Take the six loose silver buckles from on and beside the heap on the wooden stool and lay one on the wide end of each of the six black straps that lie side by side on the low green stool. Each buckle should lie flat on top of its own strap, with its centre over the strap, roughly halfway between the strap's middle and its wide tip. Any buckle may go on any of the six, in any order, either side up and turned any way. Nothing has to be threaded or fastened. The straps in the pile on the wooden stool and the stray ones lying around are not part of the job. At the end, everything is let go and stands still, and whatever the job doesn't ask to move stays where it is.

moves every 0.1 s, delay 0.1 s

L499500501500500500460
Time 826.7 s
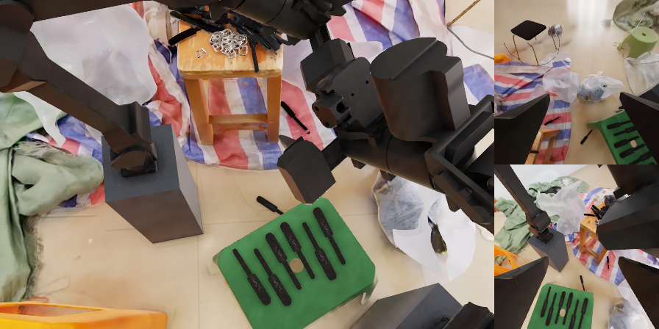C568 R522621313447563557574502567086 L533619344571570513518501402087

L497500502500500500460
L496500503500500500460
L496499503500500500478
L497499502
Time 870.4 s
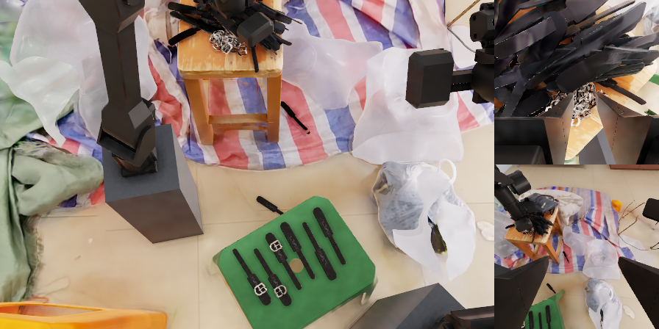C568 R569621334489563577599502513086 L491681396506599491562489423027

L500502499500500500495
L500501500500500500495
L499501499500500501495
L500501500500500500495
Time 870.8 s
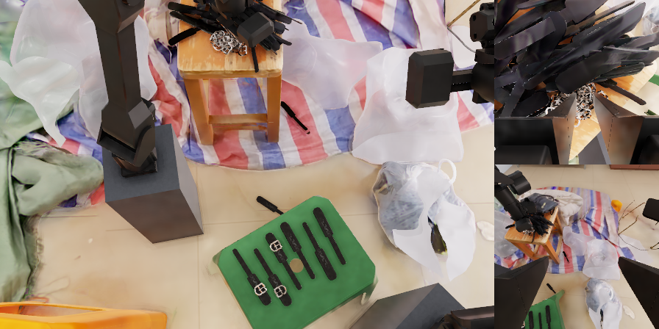C568 R569621334489563577599502513086 L491681396507599491562489423020

L500501500500500500495
L499501500500500500495
L499501500500500500495
L500498500500500500508
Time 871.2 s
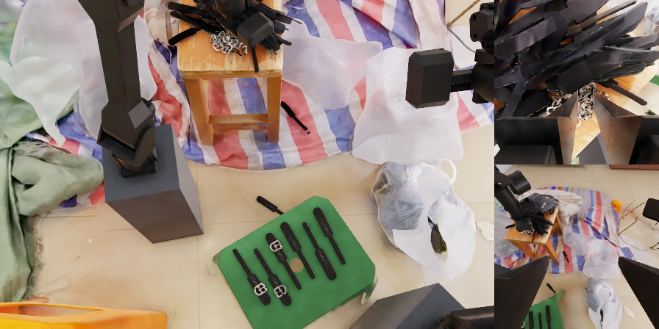C568 R569621334489563577599502513086 L491681396506599492563490423016

L500495499
L499491500
L499486502
L499484502
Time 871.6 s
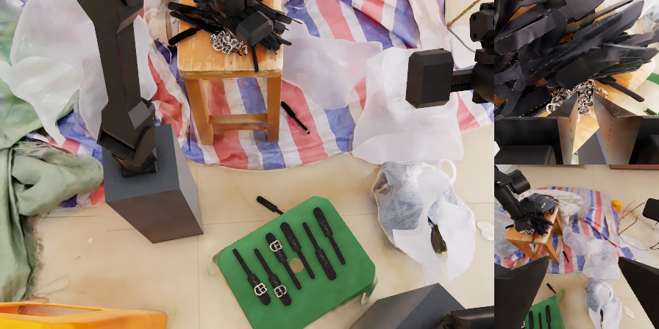C568 R569621334489563577599502513086 L491680395506599491563489423016

L499484501
L499484501
L498484501
L499488502
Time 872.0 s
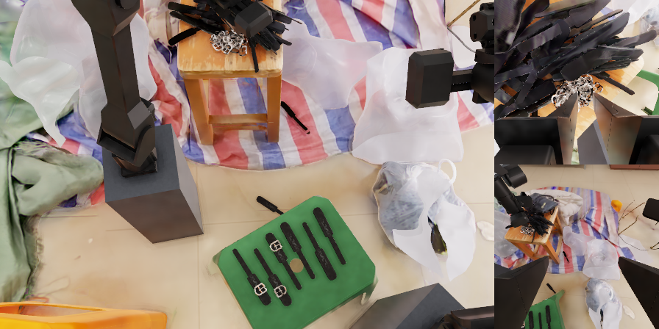C568 R569621334489563577599502513086 L490674396506599491563489423016

L500494502
L501498501
hold
hold
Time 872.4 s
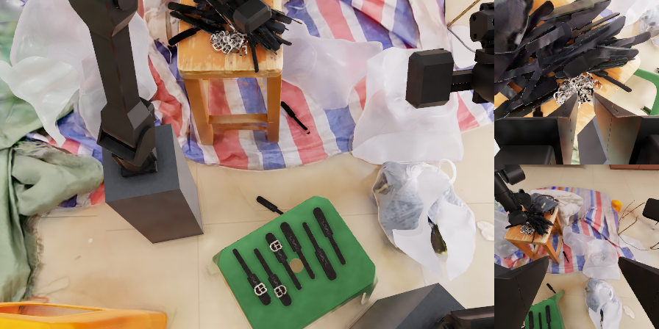C568 R569621334489563577599502513086 L490672396506599491563489423016

hold
L503500499
L510502494
L519506487500501501500
L527510480500502502500
L534514472499502502500
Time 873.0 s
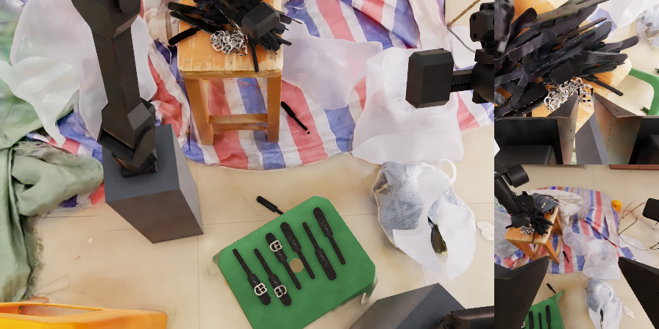C568 R569621334489563577599502513086 L495673393505599492562490422016

L539516464499502502500
L541518455500503503500
L541520447501503503500
L539521439501503502500
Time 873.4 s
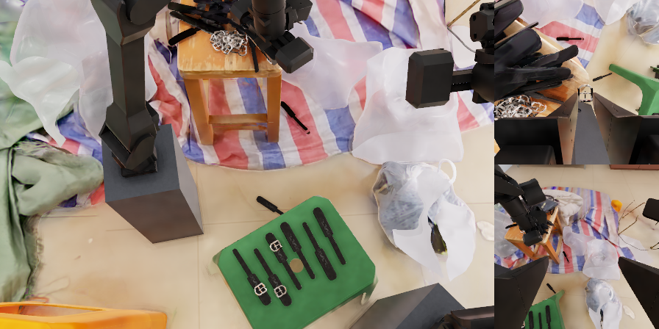C568 R569621334489563577599502513086 L511679377501600492558492419016

L534522433501503502500
L529522428501503502500
L522522425502504501500
L514522423502504500500
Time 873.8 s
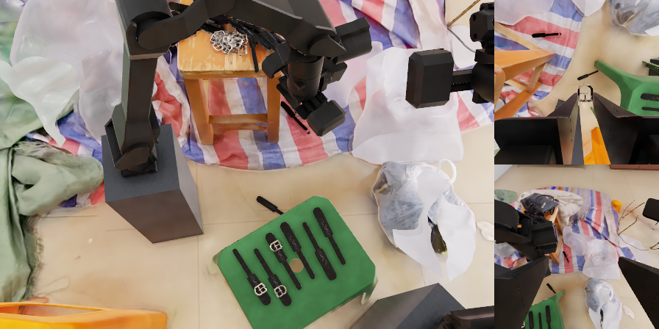C568 R569621334489563577599502513086 L523688350498600494555496416016

L505521424502503500500
L498519427502503500500
L492518433
L487517440501502499500
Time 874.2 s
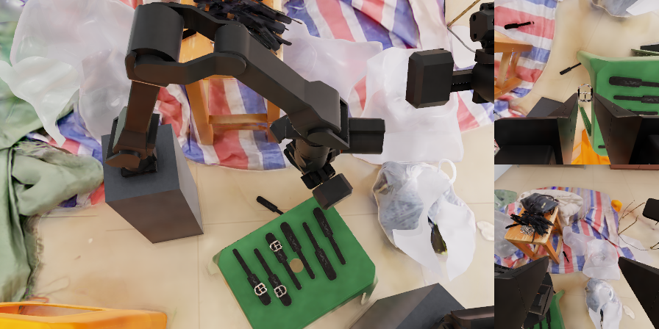C568 R569621334489563577599502513086 L525696321499600498550499413016

L484515448501502499500
L484512456501502499500
L485509466501502499500
L487508476
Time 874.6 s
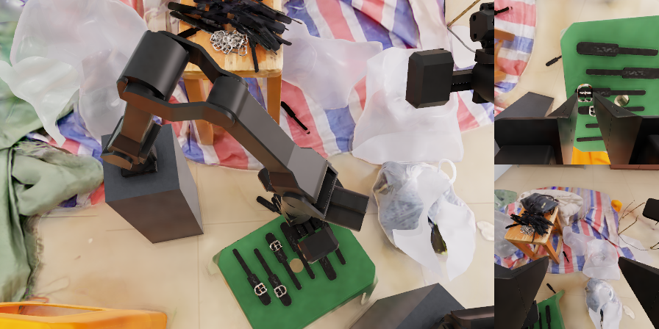C568 R569621334489563577599502513086 L519701301500600500547500412016

L493505486
L497502495
hold
hold
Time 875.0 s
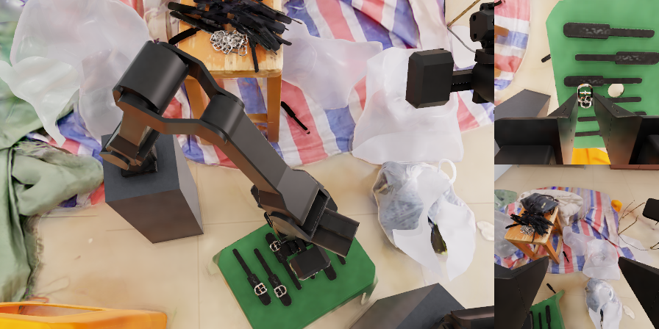C568 R569621334489563577599502513086 L516702296501600501546500411016

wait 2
L501506501
L501512501
L500515501500501500500
L501514500
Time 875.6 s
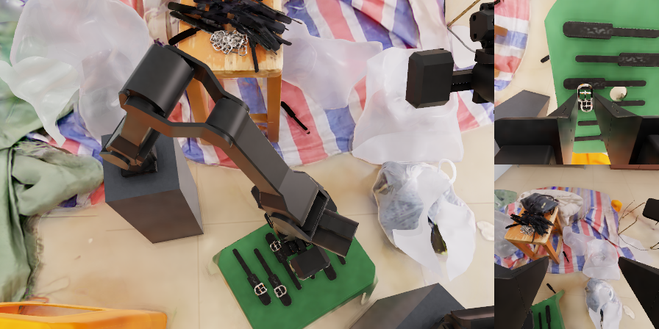C568 R569621334489563577599502513086 L516705296501600501547500412016

L501511500
L501509500
L501508501
L500506501
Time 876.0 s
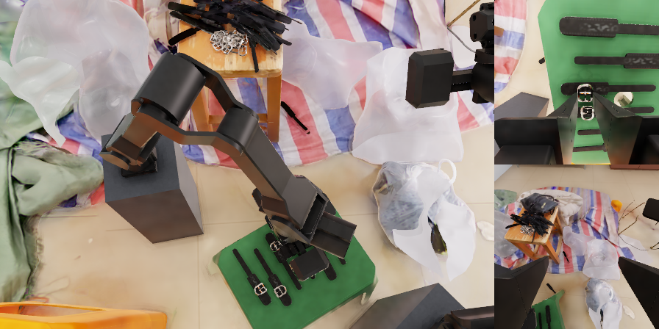C568 R569621334489563577599502513086 L517710296501600501546500411016

L500504500
L500502500500500500516
L500501500500500500516
L500500500500500500508
